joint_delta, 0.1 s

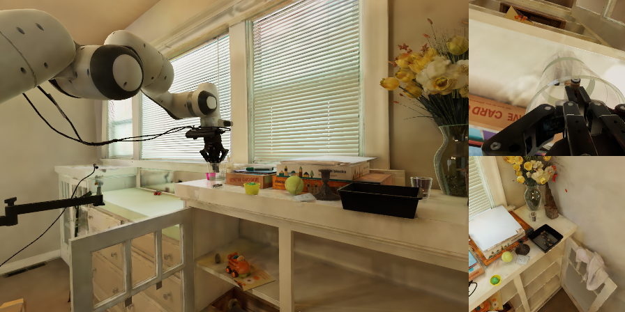R joints 21 50 10 -52 -9 110 5, 735 357 81, 14 7 -99, -43 90 0, 9. Camera 197 -453 164, 62 78 -3, 78 -62 -2

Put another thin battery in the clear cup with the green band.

R500510499509498511499493
